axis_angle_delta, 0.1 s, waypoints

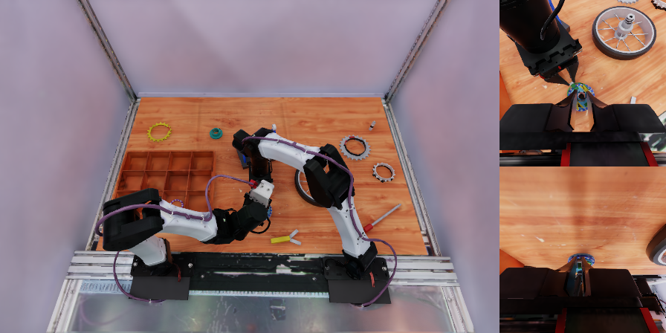R 248 -5 31, -7 -2 -100, 4 -100 1, 11. L 193 -13 64, 78 -44 -45, -50 -87 -1, 22. Camera -181 8 936, 51 3 -86, 2 -100 -2

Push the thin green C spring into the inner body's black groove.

right position: -1.6 -0.3 -0.5; rotation: -0.42 0.90 0.10 1.2; gripper: 0.0
left position: -0.1 0.0 -0.1; rotation: -0.48 -0.06 0.87 0.1; gripper: 0.0
